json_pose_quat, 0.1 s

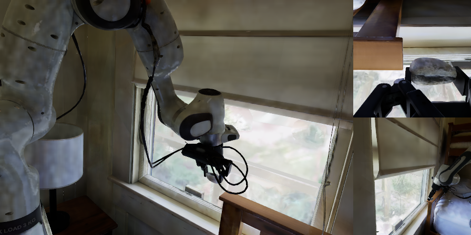R 606 -60 161, 32 10 -94, -29 96 0, 59. Camera -21 -592 560, 61 76 -22, 79 -61 9
{"arm": {"position": [0.606, -0.060, 0.161], "rotation": [0.169, -0.142, 0.975, 0.027], "gripper": 0.059}}

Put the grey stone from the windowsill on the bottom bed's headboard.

{"arm": {"position": [0.616, -0.098, 0.173], "rotation": [0.169, -0.135, 0.976, 0.025], "gripper": 0.019}}
